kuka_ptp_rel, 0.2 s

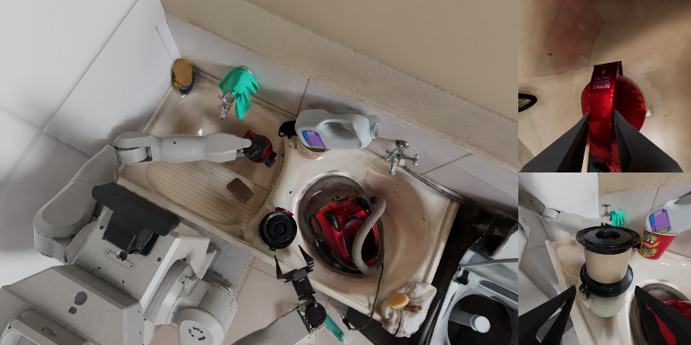R joints 45 -5 -49 130 -22 -9 83, 223 -355 433, 62 75 -23, 77 -64 0, 89. L joints 43 22 -73 -86 -38 42 59, 583 -59 209, 36 -11 -93, -89 27 -38, 38. Camera 202 -247 1549, 20 10 -97, 47 -88 0

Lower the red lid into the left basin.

L: PTP_REL {A1 -5.41, A2 -0.62, A3 5.12, A4 2.05, A5 1.70, A6 -0.74, A7 -5.08}
L: GRIP(0.0)
